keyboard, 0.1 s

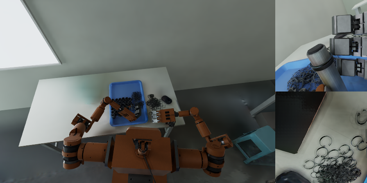R 271 1354 575, 37 88 29, 63 -2 -77, 103, tips -128 -37 144, -211 -151 116, -188 -184 116, -160 -209 103. L -50 1333 710, 24 11 97, 96 -20 -21, 25, tips -135 63 126, -131 103 123, -96 118 121, -72 142 109. Camera 1399, 0 83 56, 100 0 0

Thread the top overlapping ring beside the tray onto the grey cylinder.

R> d2 s1 x1 L> x1
